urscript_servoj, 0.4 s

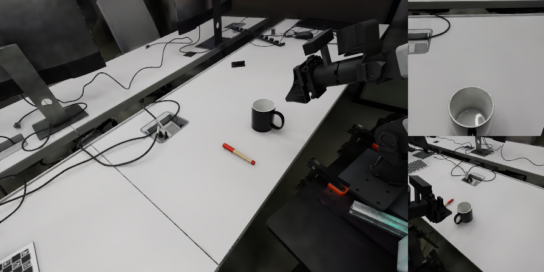R joints -16 55 17 9 -21 -13, 288 -31 164, 89 11 -45, 14 -99 3, 42. Camera -26 458 527, 66 -34 -67, -57 -81 -14
servoj([-0.2857, 0.9623, 0.3013, 0.1567, -0.3666, -0.2267])
rq_move(110)

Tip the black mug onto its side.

servoj([-0.3371, 1.1415, 0.1593, 0.4650, -0.4559, -0.2713])
rq_move(111)
